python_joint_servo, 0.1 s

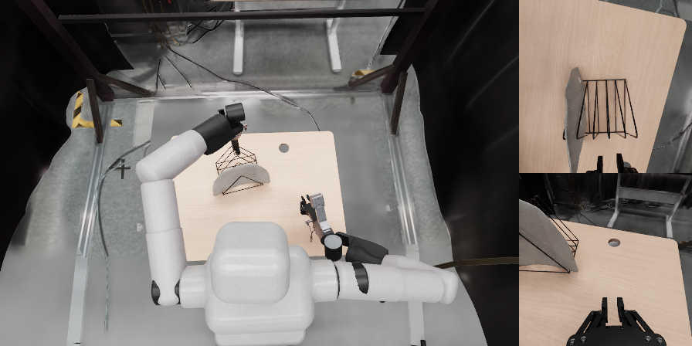R joints -25 75 -40 -130 50 -8 -40, 321 -204 159, 82 22 -52, 26 -97 0, 14. L joints -105 7 128 -59 122 -48 58, 506 71 246, 0 -1 -100, 98 21 -1, 20. Camera -8 6 1379, 34 -2 -94, -4 -100 1
right.servo_j([-0.432, 1.307, -0.695, -2.264, 0.874, -0.147, -0.690])
right.gripper.move(0.014)
left.servo_j([-1.827, 0.125, 2.232, -1.033, 2.136, -0.835, 1.007])
left.gripper.move(0.020)

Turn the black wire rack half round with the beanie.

right.gripper.move(0.013)
left.servo_j([-1.849, 0.127, 2.235, -1.039, 2.138, -0.841, 1.016])
